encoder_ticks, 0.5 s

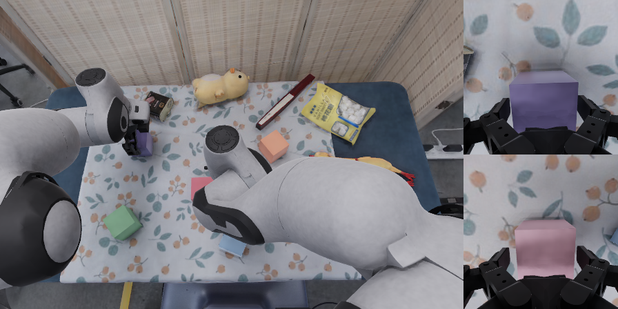R joints 14 20 14 -133 -11 152 80, 457 5 65, 1 0 -100, -100 -4 -1, 85. L joints 5 34 1 -109 -1 142 47, 626 311 52, -1 0 -100, -100 -6 1, 85. Camera 208 -21 863, 41 1 -91, -1 -100 -2
2204,2270,2212,532,1927,3779,2955,85,2102,2435,2058,811,2040,3666,2588,85

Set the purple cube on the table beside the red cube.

2151,2174,2239,555,1987,3658,2803,85,2102,2442,2058,812,2040,3674,2588,32
